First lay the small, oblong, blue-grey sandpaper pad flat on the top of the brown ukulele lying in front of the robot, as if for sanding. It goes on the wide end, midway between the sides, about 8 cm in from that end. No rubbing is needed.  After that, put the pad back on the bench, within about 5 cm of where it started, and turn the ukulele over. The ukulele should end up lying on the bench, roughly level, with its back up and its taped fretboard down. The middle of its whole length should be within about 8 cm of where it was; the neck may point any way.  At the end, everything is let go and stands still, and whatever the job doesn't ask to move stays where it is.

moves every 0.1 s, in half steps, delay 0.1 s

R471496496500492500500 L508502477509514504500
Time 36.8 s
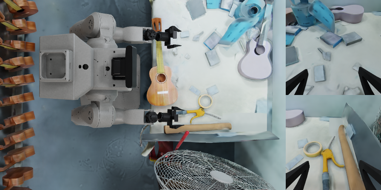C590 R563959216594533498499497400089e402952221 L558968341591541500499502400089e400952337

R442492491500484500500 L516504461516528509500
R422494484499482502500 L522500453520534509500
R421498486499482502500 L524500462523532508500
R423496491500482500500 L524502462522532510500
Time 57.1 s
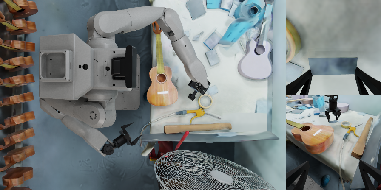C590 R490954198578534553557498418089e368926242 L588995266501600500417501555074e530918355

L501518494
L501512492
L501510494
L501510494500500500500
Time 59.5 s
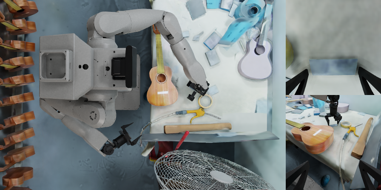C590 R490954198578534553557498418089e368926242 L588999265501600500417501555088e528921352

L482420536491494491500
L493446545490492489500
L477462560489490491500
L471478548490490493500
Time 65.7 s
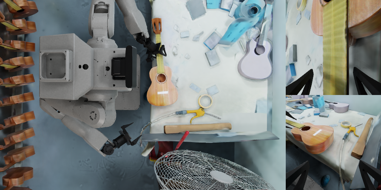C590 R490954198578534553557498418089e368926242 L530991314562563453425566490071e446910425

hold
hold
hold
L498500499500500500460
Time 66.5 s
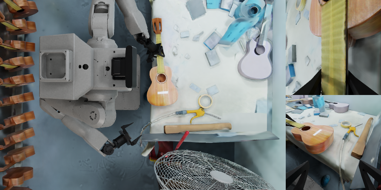C590 R490954198578534553557498418089e368926242 L530992313562563453425566490037e447911424

L501498498500500500464
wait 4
L500480500493502515490
L498458499487506529490
L498450499485510537490
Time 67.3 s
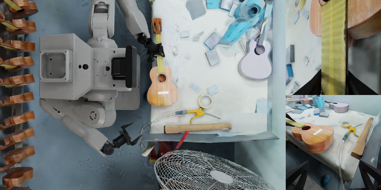C590 R490954198578534553557498418089e368926242 L530991313556566451420560489037e448910425

L509444500484510530490
L519450498484508530490
L520458494486508531490
L521464492490508531490
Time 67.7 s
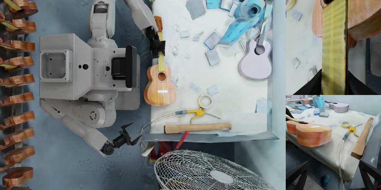C590 R490954198578534553557498418089e368926242 L529985314533575442406534491036e452904428

L525470494492506532490
L526474490492506532490
L527476488492508532490
L526478490493508534490
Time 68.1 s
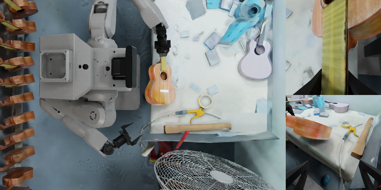C590 R490954198578534553557498418089e368926242 L532982315510579439400508494036e459905426

L526480490493508534490
L527484488493506534490
L524486487493508534490e542540466
L519490487493508534490
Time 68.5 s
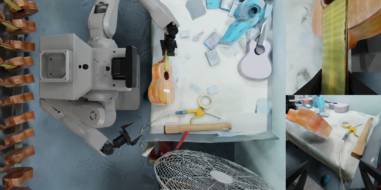C590 R490954198578534553557498418089e368926242 L535981316486578439402482499036e467911422

L516494485494508537490
L514500489496508538490
L518500489494508537490
L517506488493506534490
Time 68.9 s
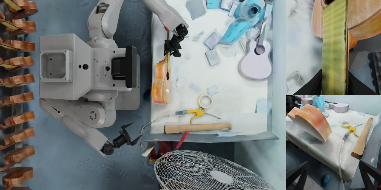C590 R490954198578534553557498418089e368926242 L537983316463571440410456504036e476917415

L510508487494504532490
L505506489495504526490
L501504492495504520490
L501504494497502516490
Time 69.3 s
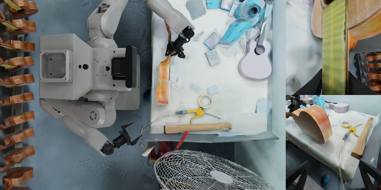C590 R490954198578534553557498418089e368926242 L539987315448561441421439507036e483921408

L498506495497502516490
L496506494498502514490
L497508497498502514490e524496491
L495508496498502514490e525492494
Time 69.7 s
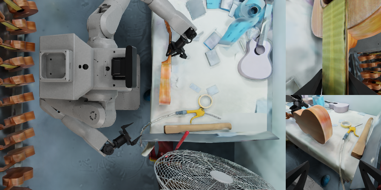C590 R490954198578534553557498418089e368926242 L539989314442556441427432508036e486923405

L503500499499500508490
L507494499
L502494501
L502494501
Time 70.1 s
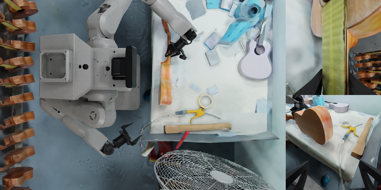C590 R490954198578534553557498418089e368926242 L538990314439553441430429509035e489922404

L502494501
L503496499
L501496498
L500496500
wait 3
L498498499498502499539
L500498500498502499539
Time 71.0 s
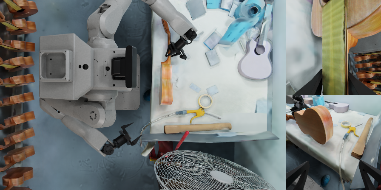C590 R490954198578534553557498418089e368926242 L538990314439552441431428509037e489922404

L500500500501500498534
L501510503503500497514
L497508501
L497508501
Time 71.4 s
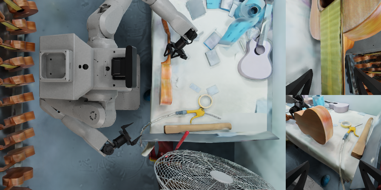C590 R490954198578534553557498418089e368926242 L539988314439551440431429510073e489922404

hold
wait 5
L506494501499500484500
L511490501497502468500
L505484502497504463500
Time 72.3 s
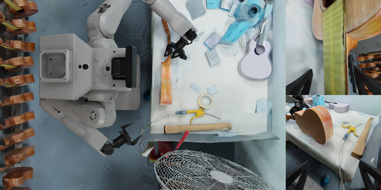C590 R490954198578534553557498418089e368926242 L540989313443556440425435510073e488922405

L505488509496502465500
L501494507499500464500
L495498506501498465500
L491496505501496465500
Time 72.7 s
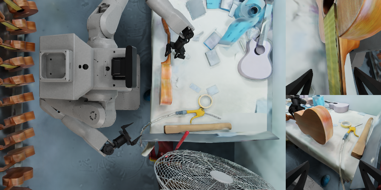C590 R490954198578534553557498418089e368926242 L542987313460569439410458512073e483918411

L493496506501496465500
L490498507502496466500
L490498507500496467500
L489498506498496466500
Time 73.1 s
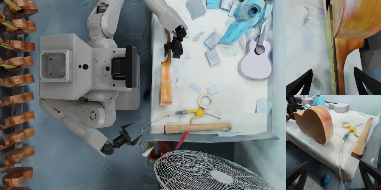C590 R490954198578534553557498418089e368926242 L543986313481577439402483509073e476914417

L489502506500496467500
L487502505500496467500
L489500504498496466500
L489502506498496466500
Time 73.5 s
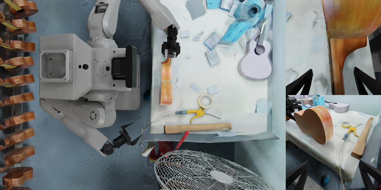C590 R490954198578534553557498418089e368926242 L543986313504578437401510505073e468911422

L489504506498496466500
L488504503498496466500
L488504503498496466500
L488504503498496466500
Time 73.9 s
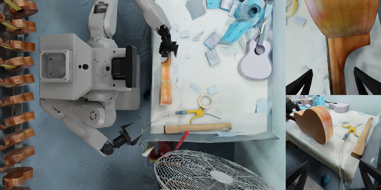C590 R490954198578534553557498418089e368926242 L543985313528572436407537501073e461907425

L488506503500496467500
L486508502499496469500e464504501
L488506501497496468500e463508499
L487510499496494465500
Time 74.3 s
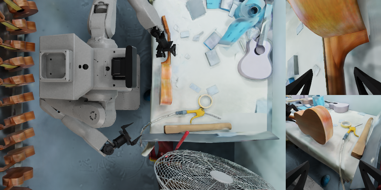C590 R490954198578534553557498418089e368926242 L543985314548561437420560498073e455907426

L489510499497496468500
L493510497497496468500
L496510498496496465500
L496512498495496467500
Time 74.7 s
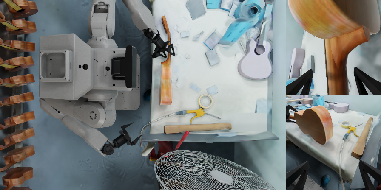C590 R490954198578534553557498418089e368926242 L543984314564544437440580494073e450909425

L495514498497496468500
L499510497498496466500
L501510498496496465500
L504510500495496467500
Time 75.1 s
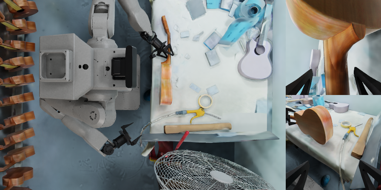C590 R490954198578534553557498418089e368926242 L544984313575523438463592490073e447914422

L505512498497498468500
L503510497499498482500
L501508498
L499504502
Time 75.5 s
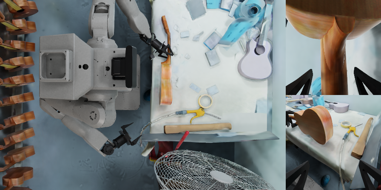C590 R490954198578534553557498418089e368926242 L545986313578508438481597488073e446920418

hold
hold
L499500502500500500460
L500500500500500500460
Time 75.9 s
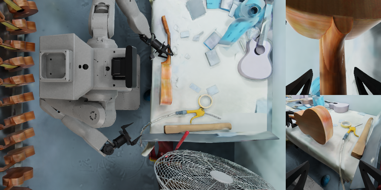C590 R490954198578534553557498418089e368926242 L545986313578508439480597488066e446920418

L500500500500500500460
L500500500500500500460
L500500500500500500460
L500500500500500500460
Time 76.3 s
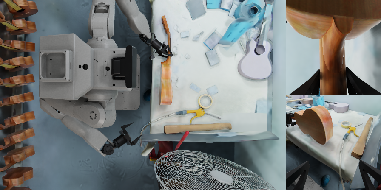C590 R490954198578534553557498418089e368926242 L545986313579508439481597488043e446920418

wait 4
L498492499502502514490
L497482501506504529490
L493476501508506535490
L497472503509506533490
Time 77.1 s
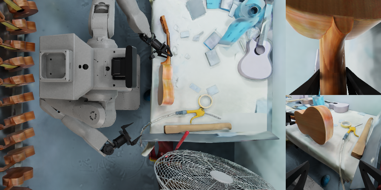C590 R490954198578534553557498418089e368926242 L543985313576521438466594490043e447916421

L497480503507506534490
L497484501506506531490
L497490501506506531490
L496494498505508533490
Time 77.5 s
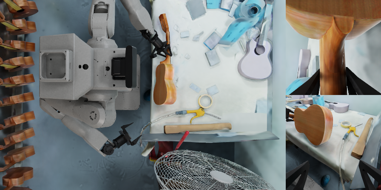C590 R490954198578534553557498418089e368926242 L541984314565543438442582496043e449909425

L496496498503508532490
L496498500504506530490
L496502498503506532490
L497502497505506533490
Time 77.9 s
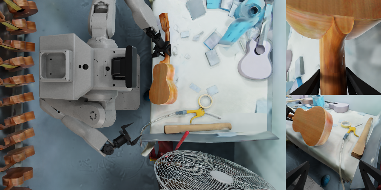C590 R490954198578534553557498418089e368926242 L539986314549560437423564502043e453906427

L499504497503504532490
L503504497504502530490
L502508496503502532490
L501508494503504532490
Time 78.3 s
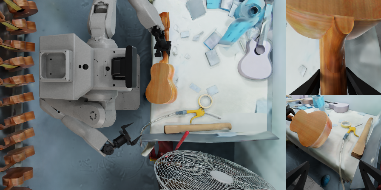C590 R490954198578534553557498418089e368926242 L536989315529574439409541507043e456907426

L506506492501500531490e518532480
L512504488499498530490e520536476
L507512485499498530490
L501518487502500534490
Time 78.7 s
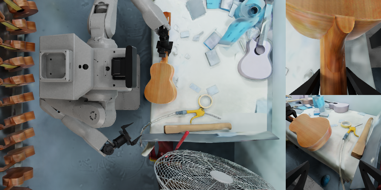C590 R490954198578534553557498418089e368926242 L534993316509581442402517509043e460911423

L506518487502500529490
L517514488502498521490
L515514491501498516490
L511510494502498510490
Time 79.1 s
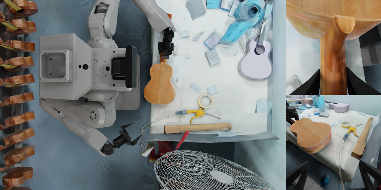C590 R490954198578534553557498418089e368926242 L533997315491582444401495509043e465917418

L511508494502498510490
L510512498503498512490
L510510493502498514490
L509512495502498514490
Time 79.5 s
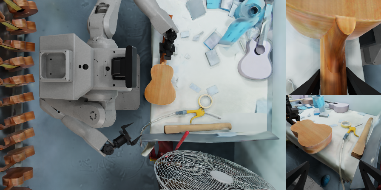C590 R490954198578534553557498418089e368926242 L533999315483582445401485509043e468919416

L511510496502498510490
L512504497
L511500496
L510500498
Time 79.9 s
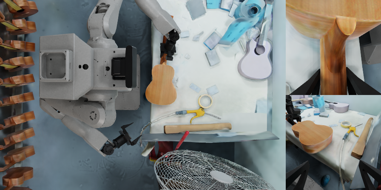C590 R490954198578534553557498418089e368926242 L533999314478581446403479508043e470921414

L510500498
L510500498
L505502498
L503502499
hold
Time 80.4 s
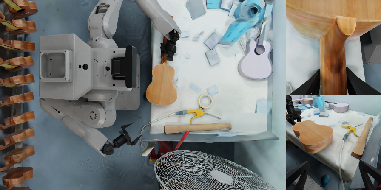C590 R490954198578534553557498418089e368926242 L534999314478581446403479508042e470921413

L503500499498500499523
L503500499498500499523
L502498501500500500521
L498498504502500501505
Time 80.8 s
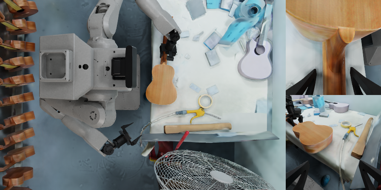C590 R490954198578534553557498418089e368926242 L535999314479581445402480508061e471921414

L497470507
L494444513
L494420523
L501406536
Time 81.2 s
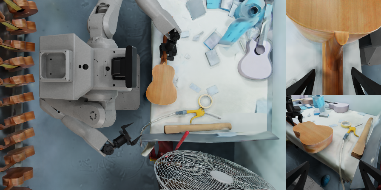C590 R490954198578534553557498418089e368926242 L535995314480581446402480506064e470919415

L501404540
L498406539
L493444525
L492480512
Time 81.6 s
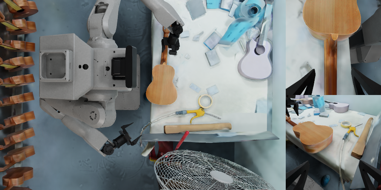C590 R490954198578534553557498418089e368926242 L537977321481582446402481506064e470910422

L488496501
L486500498
L487498499
L489498499
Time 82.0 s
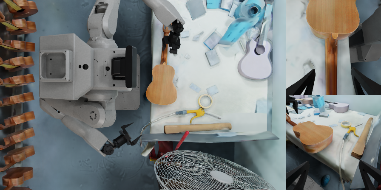C590 R490954198578534553557498418089e368926242 L538976322481582446402482506064e470908423

L491498500
L496498500
hold
hold
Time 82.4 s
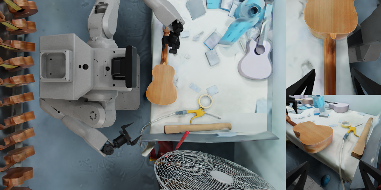C590 R490954198578534553557498418089e368926242 L537976322480582446402481507064e470908423

hold
hold
hold
hold
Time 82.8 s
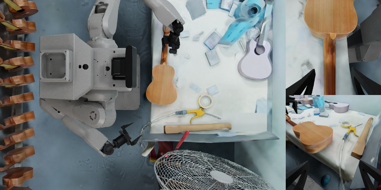C590 R490954198578534553557498418089e368926242 L537976322480582446402480507064e470908423

hold
hold
hold
hold
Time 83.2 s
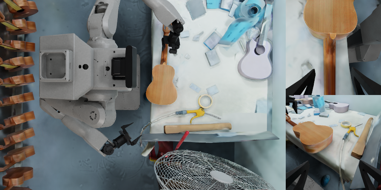C590 R490954198578534553557498418089e368926242 L537976322480582446402480507064e470908423

hold
hold
hold
hold
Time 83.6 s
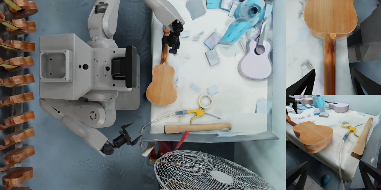C590 R490954198578534553557498418089e368926242 L537976322480582446402480507064e470908423

done
